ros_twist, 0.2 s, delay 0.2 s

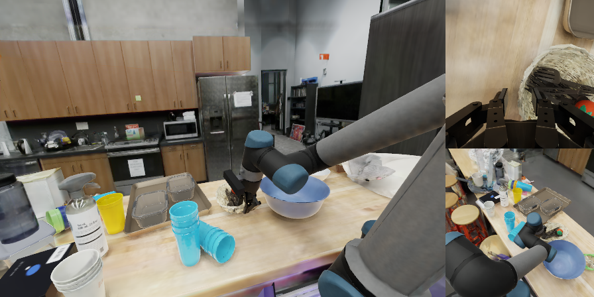R 375 -151 57, 26 -25 -93, 67 -65 36, 33. Camera 236 423 435, 32 -91 -25, -95 -32 -7

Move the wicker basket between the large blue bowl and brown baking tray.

twist: {linear: {x: -0.037, y: 0.037, z: 0.161}, angular: {x: 0.00, y: 0.00, z: 0.00}}
gripper: {position: 0.033}
